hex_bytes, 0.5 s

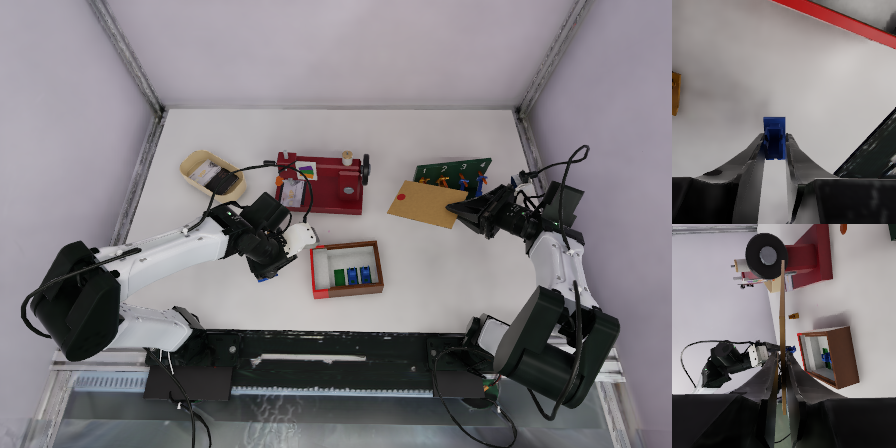R 248 686 411, -67 33 67, 30 94 -16, 3. L -162 810 325, 28 95 12, 39 0 -92, 14. Camera 874, -1 88 48, 100 1 0

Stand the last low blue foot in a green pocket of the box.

800800800800800800FFF9EB83F71F8E473D41AFFF
